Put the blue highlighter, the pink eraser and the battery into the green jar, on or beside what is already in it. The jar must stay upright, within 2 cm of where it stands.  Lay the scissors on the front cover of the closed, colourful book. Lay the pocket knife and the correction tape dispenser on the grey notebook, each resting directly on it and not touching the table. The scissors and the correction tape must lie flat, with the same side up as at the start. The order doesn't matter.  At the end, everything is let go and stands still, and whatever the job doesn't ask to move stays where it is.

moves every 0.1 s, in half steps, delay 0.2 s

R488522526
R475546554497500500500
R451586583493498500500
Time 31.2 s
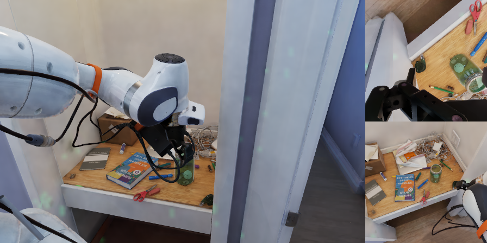C526 R495608405501596527437480575088e426523293

R431618606486496502500
R414642608480492500500
R407654605477488500500
R405654597474484501482
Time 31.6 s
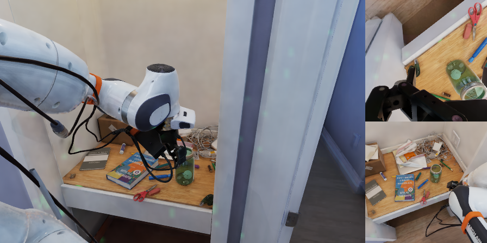C526 R488619415502597523434484574088e430520301

R408650593474482501482
R409648595474480501485
R408650596476480502495
R408650601482482501500
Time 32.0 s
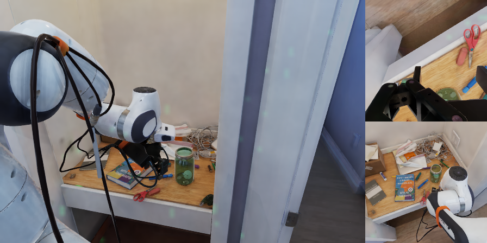C526 R472642426501599510427494568072e440519322

R408650601486486502500
R422630591493492502500
R437608581
R467566558
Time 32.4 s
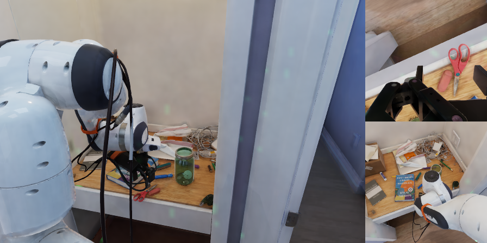C526 R457664437500600501420500560070e450524345

R490532540
R505508526
R511496518
R508492513
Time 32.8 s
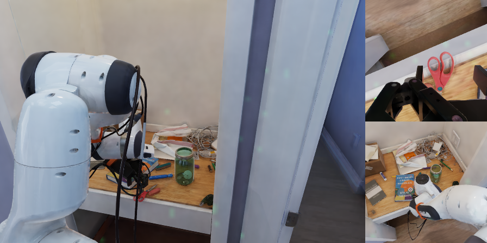C526 R450675443498600499419499559070e454531358

R507494510
R505496506
R503498502
hold
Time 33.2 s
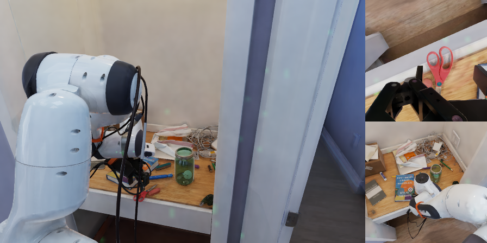C526 R451675445499600500420499560070e454531358

hold
hold
R503518502498498499500
R505536506
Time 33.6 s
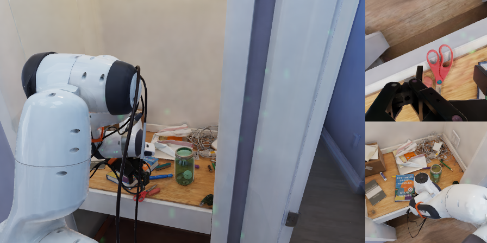C526 R451675446500600501420499560070e454531359

R505554506497496500500
R504568508
R502572511
R499570512
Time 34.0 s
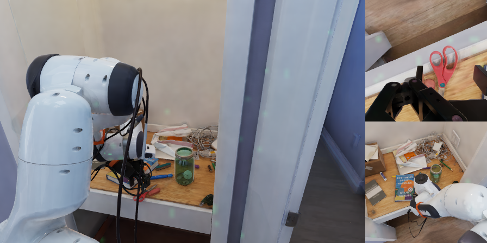C526 R452678445501600499419501559070e455533361

R497556510
R496542509
R495528506
R495520504
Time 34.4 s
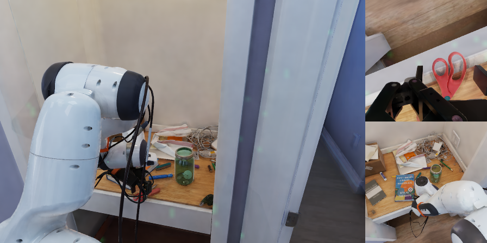C526 R453688445500600498419502559070e457538367

R498512503
R496506505
R496504505
R496502505
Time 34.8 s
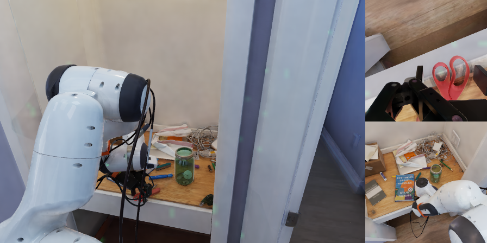C526 R453691445500600498419502559070e457539369

R496502505
R496502505
R498504503
hold
hold
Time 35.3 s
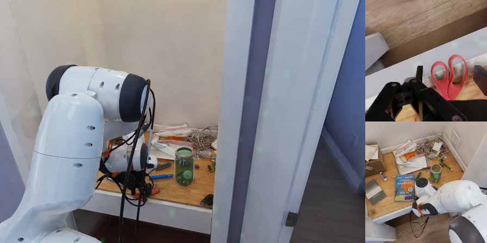C526 R452691446500600499419501559070e457540369

hold
hold
hold
R500498497
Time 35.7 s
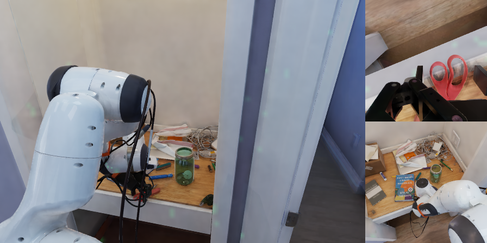C526 R452691446500600499419500559070e457540369

R500498497
R500498497
R500498497
R500498497
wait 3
R501496498
R501496498
R501496498
R501496498
R501496498
R501496498498500499460
R501496498498500499460
R501498498498500499460
R501502496498500499460
R502504494498500499460
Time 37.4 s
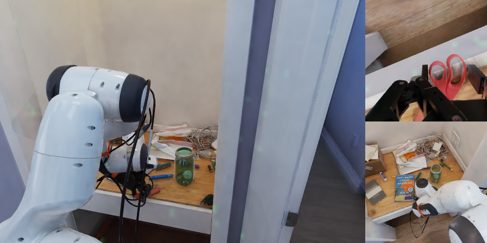C526 R452691446500600500419500559052e457540369

R502504494498500499460
R503482492497500500460
R502460491
R505430506
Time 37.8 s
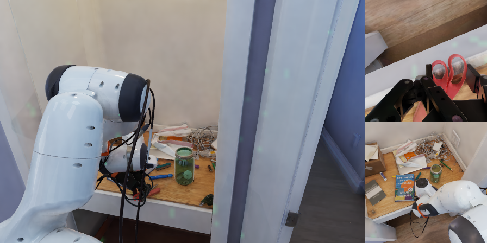C526 R452690446500600500419500559047e457539368

R506402525500498500490
R488402566
R471414603502494501490
R440444635502492504490
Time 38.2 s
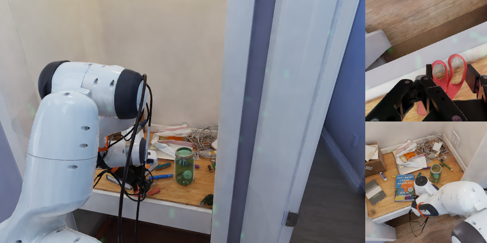C526 R454683447502600500419502559047e455536366

R414474653498490506490
R393506660496492509490
R382532664493494510490
R398552646494496511490
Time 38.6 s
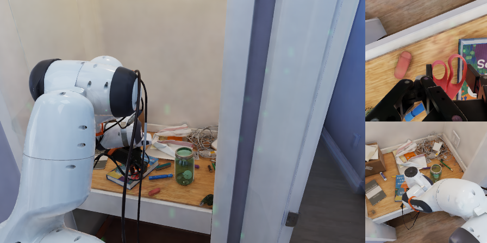C526 R447671463505600502417503556047e452537366

R417564625496498509490
R453566587496502509490
R478562556495502506490
R496548532496502505490
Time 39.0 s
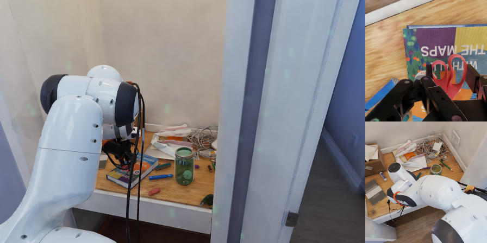C526 R432675480503600501415502553047e449548378

R501534518
R499520514
R497512518
R497510518
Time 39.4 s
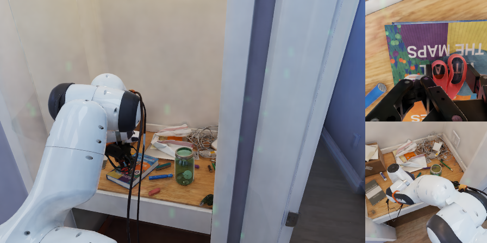C526 R431681482501600499415502553047e448554383

R497510518
R495510516
R495510516
R495510516
R496510512
R495506506
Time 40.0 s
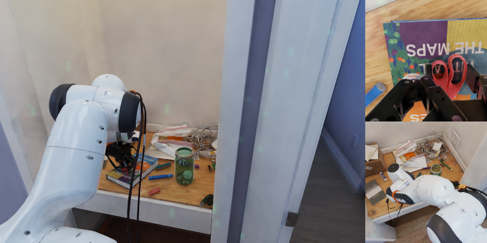C526 R431682483501600500416501554047e448554383

R496502502
R497502498
R496502495
R496502495
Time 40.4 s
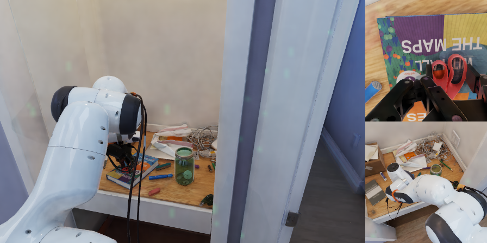C526 R431682485501600500416501554047e449556384

R496502495
R496502495
R496502495
R496502495
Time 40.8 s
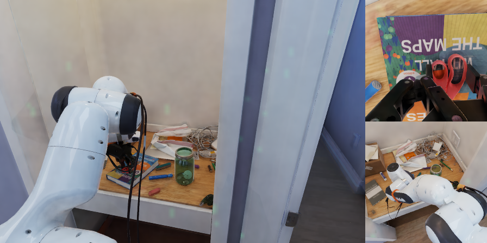C526 R431682485501600499416501554047e448556384

R498502496500500500514
R498502496500500500514
R498502496500500500514
R500500497500500500509
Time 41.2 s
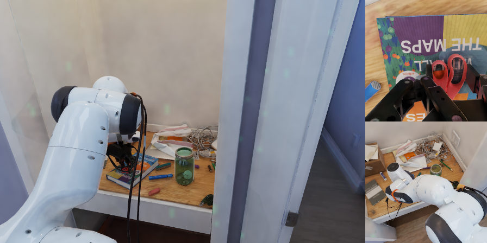C526 R431682485501600499415501553050e448556384

R501474498
R501450498
R516440479502504497500
R533434462506506492500
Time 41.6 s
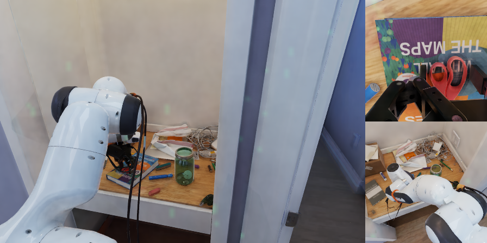C526 R430683485500600499415501553061e448556384

R556442432514516478500
R572452407523528465500
R580462393537536453482
R576468382544540448483
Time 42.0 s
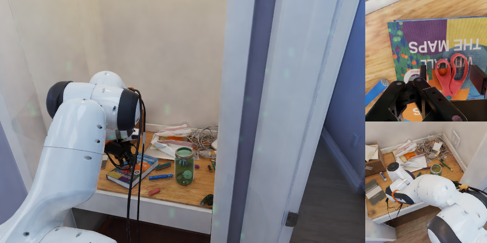C526 R433678482504600501417502556061e447551380

R564470381547540453485
R539470404538530469495
R535472413539528474500
R527474438532520484500
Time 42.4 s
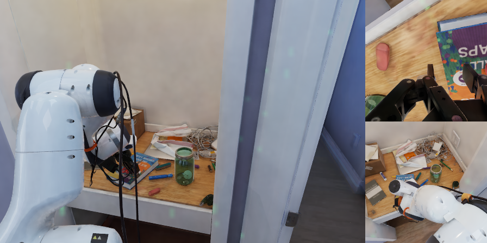C526 R445677469532593516430512571044e439540372

R533480432536520482500
R523482445528514489500
R530486430535518483500
R528484429528514489500
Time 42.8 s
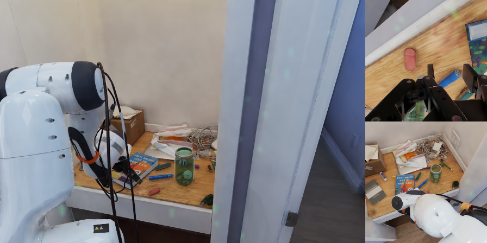C526 R451677459546585525440509579044e433536366

R532482424524512491500
R523478442515508496500
R512474464511504498500
R503472482509502502500
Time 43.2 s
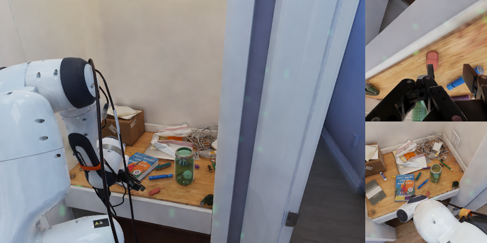C526 R456678451554578531446504584044e430535364

R497474490507500500500
R496476492507500500500
R497478490507498500500
R497482490
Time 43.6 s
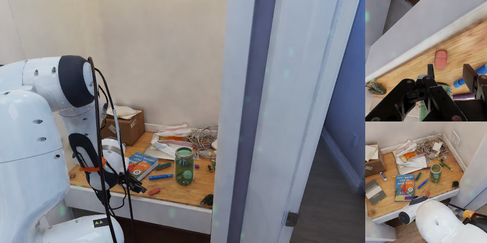C526 R457677448555577531447503585044e431533362

R499486492
R499492494
hold
hold
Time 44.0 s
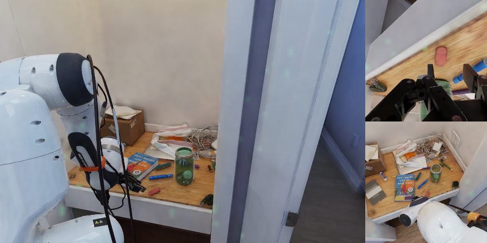C526 R457675447554577534446501584044e431532359

R500504503
R500504503
R502504504
R500504503
R500504503
R499504504
R500504503
R500504503
R499504504
R499504504
R499504504
R499504504
R501502506
R499502504
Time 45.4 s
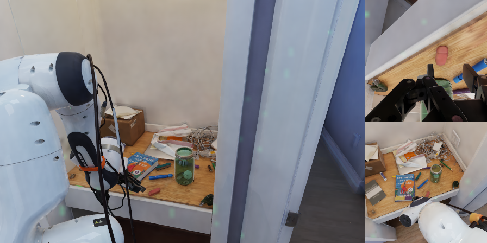C526 R457674447554577534446501584044e431531359

R499500504
hold
hold
hold
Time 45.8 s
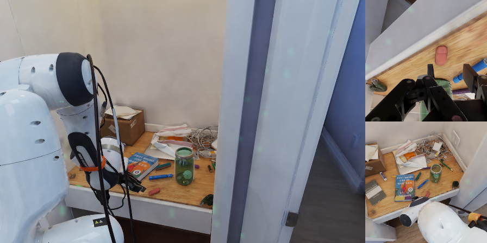C526 R457675447554577534446501584044e431531359

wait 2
R511516506
R522530514
R535546523499498502500
R543558529
R543562532
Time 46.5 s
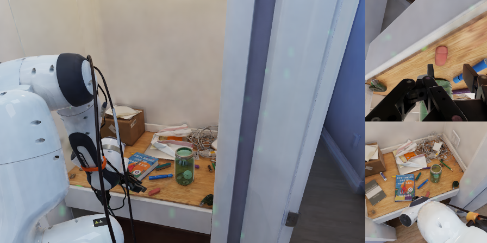C526 R458676448555576534446501584044e431533361

R542562531
R530550527
R522540521
R512528517
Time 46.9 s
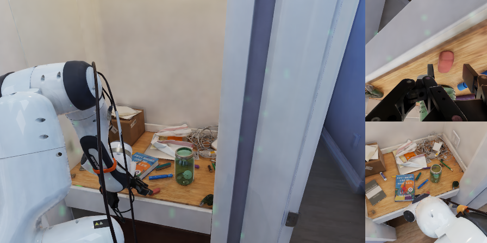C526 R464683451555576534446502584044e430538368

R509520512
R506512509
R504508505
R503504502
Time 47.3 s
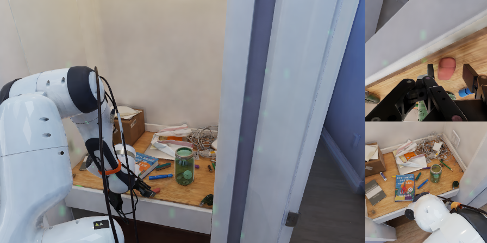C526 R466687453556576534446502584044e430542372

R503504502
R503504500
R503504500
R504502501
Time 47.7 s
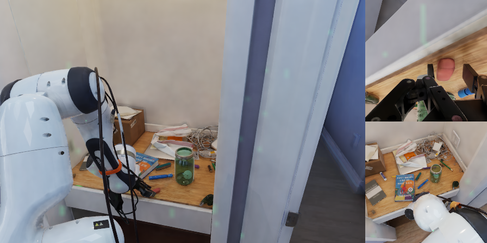C526 R466688454555576534446501584044e430542372

hold
hold
hold
hold
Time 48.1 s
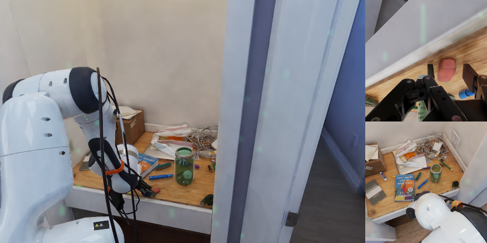C526 R467688454554577534446500584044e431542373

hold
R498500499501498498460
R498502499501498498460
R498500499501500498460
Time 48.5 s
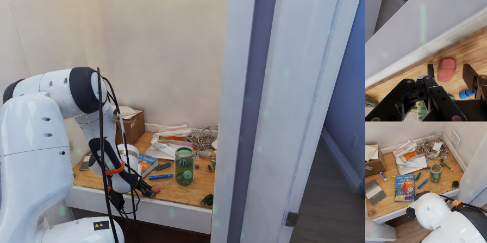C526 R467688454554577534446500584043e431542373

R498500499500500500469
R498500499500500500479
R498500499500500500480
R498476499500500500480
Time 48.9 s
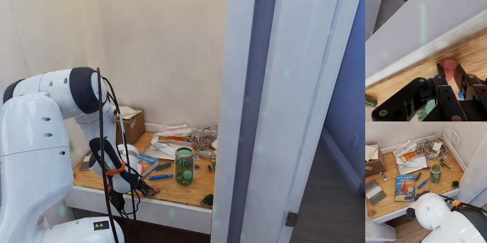C526 R467688454554577535445501583020e431542373

R500452500500500500480
R508404503492494504490
R517360500485488506490
R526346495474482511490
R528364483474480515490
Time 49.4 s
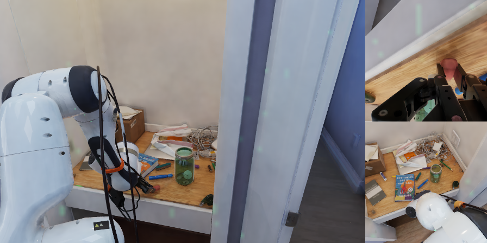C526 R467684456553577535444501583020e432540370

R526382475470476517490
R520408470471476516490
R519414474468472516490
R516424475471472516490
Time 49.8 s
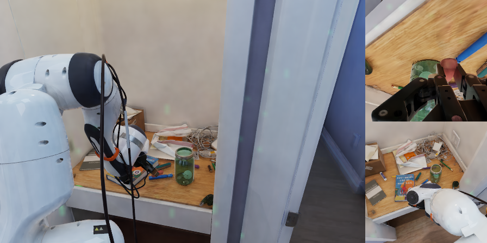C526 R472665459546584530437507577020e440531359

R526416479467470518490
R521424478471472516490
R533412490468468519490
R528426493474472515490
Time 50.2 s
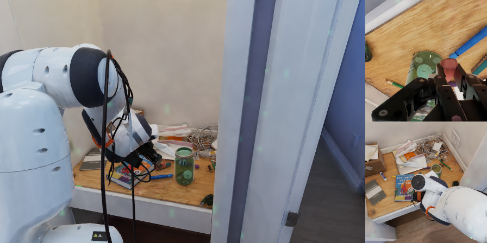C526 R475654460535590524427510568020e445527352

R539410504469464522490
R557406520466456529490
R574398535460448537490
R591420558467450538490
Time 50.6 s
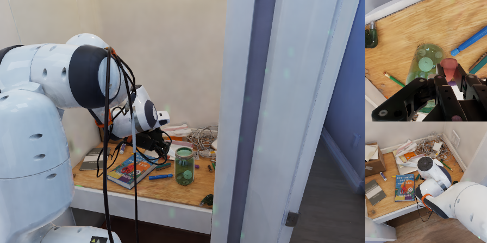C526 R481643461525596516418512556020e448525349

R597452580473454537490
R580510587480468527490
R563552589484478521490
R531582573491484516490
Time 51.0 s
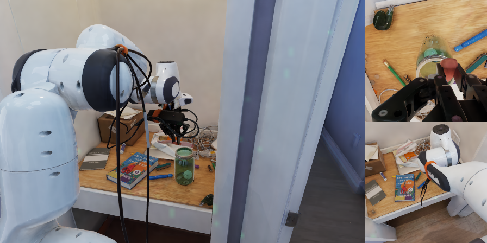C526 R497629466508600505407506536020e453529354

R508592553493488512490
R494588535496492512490
R491578528500494510490
R492570524503494510490
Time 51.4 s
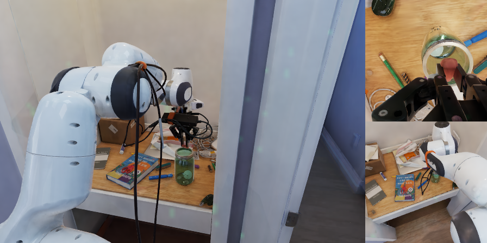C526 R504640474504600499405504531020e458539368

R496564519503496510490
R495554514503496510490
R494544508503496510490
R492526507504496508490
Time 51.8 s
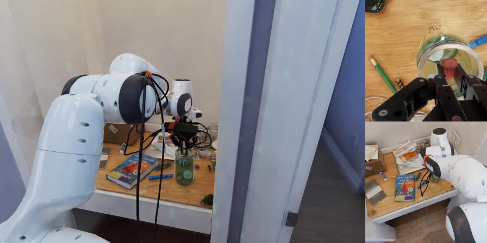C526 R504652476504600498405504530020e460544373

R491510506504496508490
R489500504504496508490
R488496503501496508490
R488496503501496508490
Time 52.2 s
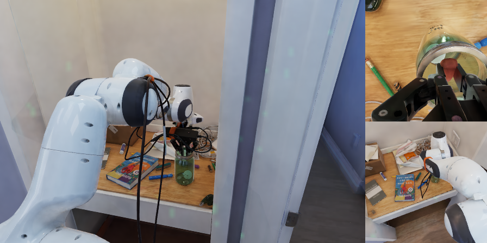C526 R504657477504600499405504530020e461546375

R489496502501496508490
R492496501502496507490
R496496499
R497496498
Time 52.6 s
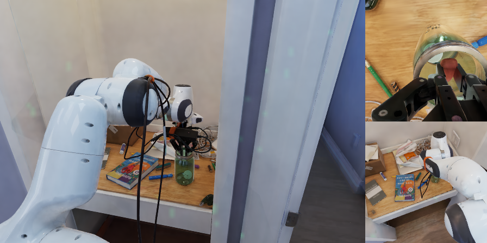C526 R503657478502600500404502529020e461546375

R497496498
R497496498
R497498498
R498498496
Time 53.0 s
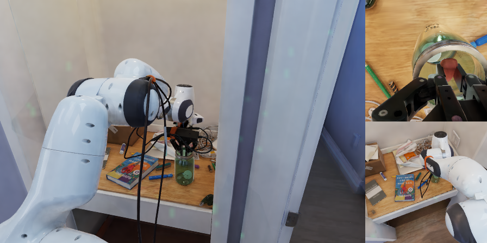C526 R503657478500600500404500528020e461546374

R500498497
R500498497
R500498497
R501498496
R501498496
R499498494
R501500496
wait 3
